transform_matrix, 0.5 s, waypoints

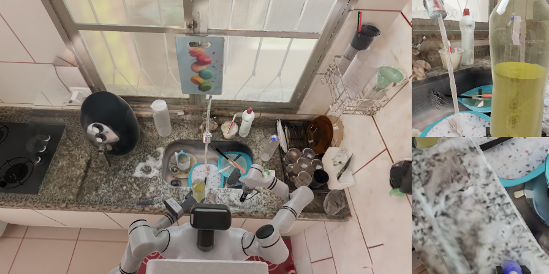R 277 -201 20, 0 0 -100, 87 -50 0, 29. L 269 42 35, 70 -65 -30, -68 -73 1, 61. Camera -151 10 1281, 54 0 -84, 4 -100 2
right matrix: 0.496 0.869 0.003 0.277 0.869 -0.496 0.004 -0.201 0.005 0.000 -1.000 0.020; gripper: 0.029
left matrix: 0.226 -0.681 0.697 0.269 -0.204 -0.732 -0.650 0.042 0.953 0.005 -0.304 0.035; gripper: 0.061

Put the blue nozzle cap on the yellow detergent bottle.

right matrix: 0.497 0.868 0.003 0.277 0.868 -0.497 0.004 -0.201 0.005 0.001 -1.000 0.020; gripper: 0.015
left matrix: 0.225 -0.675 0.702 0.272 -0.202 -0.737 -0.644 0.038 0.953 0.003 -0.303 0.031; gripper: 0.045
